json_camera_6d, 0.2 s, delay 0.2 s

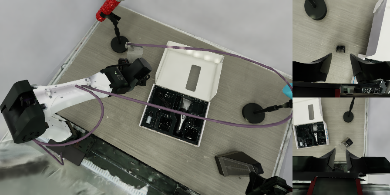R 321 230 441, 35 -49 80, 89 44 -12, 39. L -53 -101 727, 10 -45 89, 99 14 -4, 67. Camera 770, -1 -26 -97
{"right": {"position": [0.321, 0.230, 0.441], "rotation": [0.294, -0.753, -0.588, 0.888, 0.443, -0.123], "gripper": 0.039}, "left": {"position": [-0.053, -0.101, 0.727], "rotation": [0.108, -0.882, -0.458, 0.989, 0.140, -0.037], "gripper": 0.067}}

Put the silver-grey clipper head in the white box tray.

{"right": {"position": [0.321, 0.230, 0.441], "rotation": [0.295, -0.753, -0.588, 0.888, 0.444, -0.124], "gripper": 0.040}, "left": {"position": [-0.053, -0.105, 0.738], "rotation": [0.103, -0.875, -0.473, 0.990, 0.135, -0.034], "gripper": 0.068}}
